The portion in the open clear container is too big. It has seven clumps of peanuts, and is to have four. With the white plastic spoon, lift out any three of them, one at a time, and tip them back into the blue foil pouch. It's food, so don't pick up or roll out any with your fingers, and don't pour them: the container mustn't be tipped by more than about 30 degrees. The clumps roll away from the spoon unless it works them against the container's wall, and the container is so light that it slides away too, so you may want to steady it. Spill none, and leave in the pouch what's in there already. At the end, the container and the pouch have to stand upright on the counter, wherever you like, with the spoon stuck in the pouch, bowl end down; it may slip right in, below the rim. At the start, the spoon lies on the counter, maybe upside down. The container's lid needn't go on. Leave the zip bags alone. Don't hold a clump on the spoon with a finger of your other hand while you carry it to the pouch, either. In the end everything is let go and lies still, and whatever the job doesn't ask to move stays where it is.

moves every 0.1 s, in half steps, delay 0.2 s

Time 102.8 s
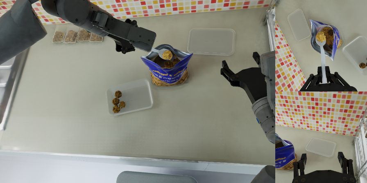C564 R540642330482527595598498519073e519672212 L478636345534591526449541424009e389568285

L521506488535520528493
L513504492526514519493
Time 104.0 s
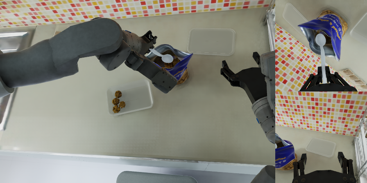C564 R540642330482527595598498519073e519672212 L483638343517585550423543453009e400562281

L525510489521536530493
L525510489524538532493
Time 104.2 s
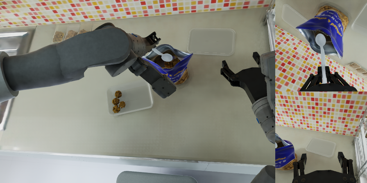C564 R540642330482527595598498519073e519672212 L485638343514582555415538465009e403561280

L523508491526538533493
L519514492523534530493e524510501
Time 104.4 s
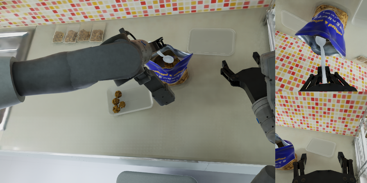C564 R540642330482527595598498519073e519672212 L488639342513578561406529483009e407560279

L517522492519528526493e515522510
L515536488510522519493
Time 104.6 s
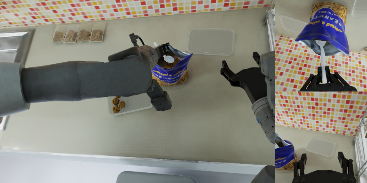C564 R540642330482527595598498519073e519672212 L490639342512574566402521495009e409560278

L515538490510520517493
L509536495510516515493
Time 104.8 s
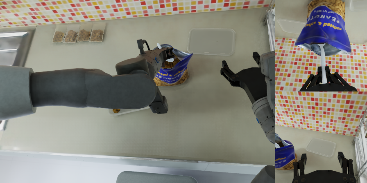C564 R540642330482527595598498519073e519672212 L491641341513571569401513504009e411562279

L509536493510516515493e506534519
L506526495507510509493e495536525
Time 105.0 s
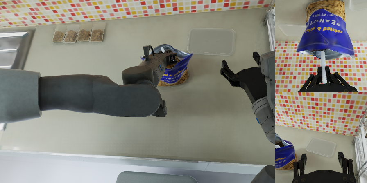C564 R540642330482527595598498519073e519672212 L493645341513569571401507511009e413563279

L503524490498506504493
L502508496
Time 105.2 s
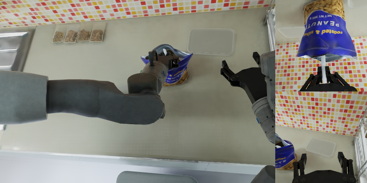C564 R540642330482527595598498519073e519672212 L494647341513567573401501516009e414566280

hold
hold
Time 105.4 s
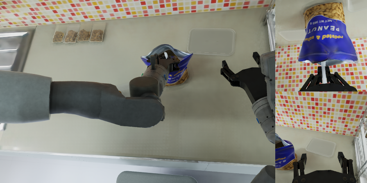C564 R540642330482527595598498519073e519672212 L494649340514567573402500518009e414567282

hold
L500500500500500500515
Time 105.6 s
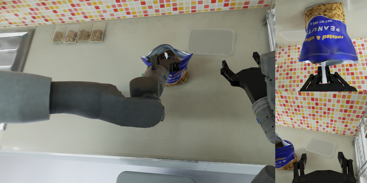C564 R540642330482527595598498519073e519672212 L494649340514567573402500518009e414568282

L500500498500500500515
L494484485500498498512
L489468469e474492503
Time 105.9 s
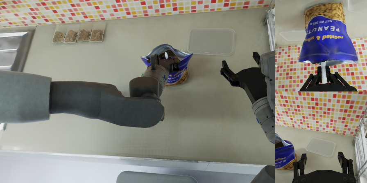C564 R540642330482527595598498519073e519672212 L494649340514567573402500518015e414567282

L476450450492492487500e448484504
L464446434485486475500
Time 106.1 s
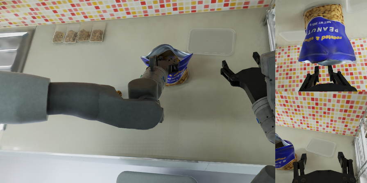C564 R540642330482527595598498519073e519672212 L493648338513567573402500518022e412567282

L456440430485482473500
L456442432485482473500
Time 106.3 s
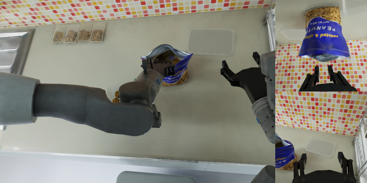C564 R540642330482527595598498519073e519672212 L490643333514569571401507514022e407565282

L470456449488486479500
L480470466492490485500e469468477
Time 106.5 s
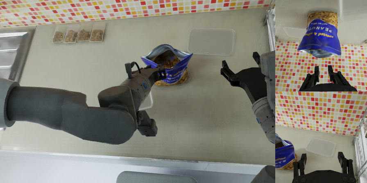C564 R540642330482527595598498519073e519672212 L485638326516572568402516506022e399563281

L488482479495494491500e485466473
L489482491
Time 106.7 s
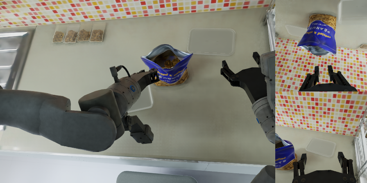C564 R540642330482527595598498519073e519672212 L482634321518574565403523500022e394561280

L494490497
L498496498
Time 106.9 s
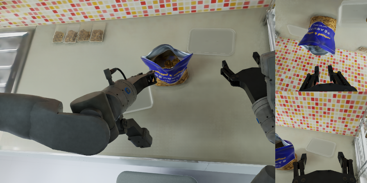C564 R540642330482527595598498519073e519672212 L481632319519574564403526499022e393558278

hold
hold
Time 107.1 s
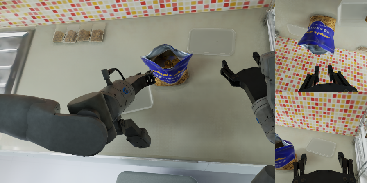C564 R540642330482527595598498519073e519672212 L481632319519574565403526499022e392557278

hold
hold
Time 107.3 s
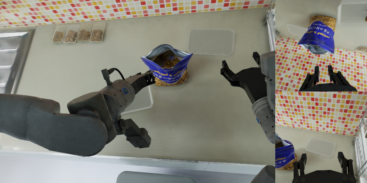C564 R540642330482527595598498519073e519672212 L481632319519574565403526499022e392557277

hold
hold
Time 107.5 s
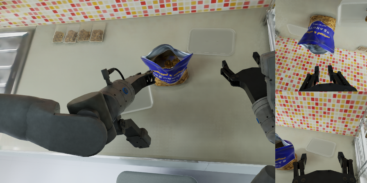C564 R540642330482527595598498519073e519672212 L481632319519574565403526498022e392557277

hold
hold
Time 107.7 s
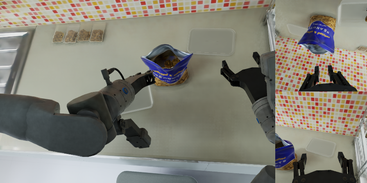C564 R540642330482527595598498519073e519672212 L481632319519574565403526498022e392557277

hold
hold
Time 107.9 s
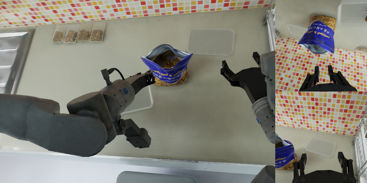C564 R540642330482527595598498519073e519672212 L481632319519574565403526498022e392557277

hold
hold
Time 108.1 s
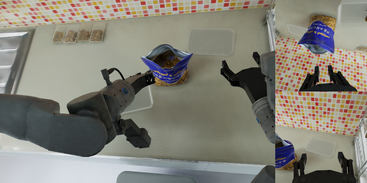C564 R540642330482527595598498519073e519672212 L481632319519574565403526498022e392557277

done
